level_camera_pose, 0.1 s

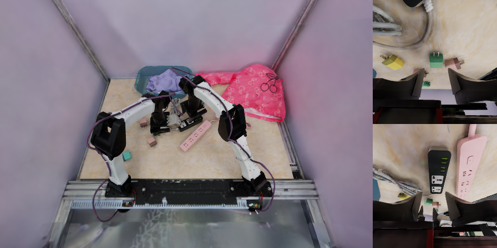R -16 776 487, -1 100 2, 50 3 -87, 68. L -196 798 423, 1 100 0, 8 0 -100, 66. Camera 856, -3 87 49, 100 3 0
R496694372499600502550503413068 L451700356501600500508500400066

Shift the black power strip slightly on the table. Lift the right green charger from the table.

R497693370500600500548499412068 L451698355499600499506499400066
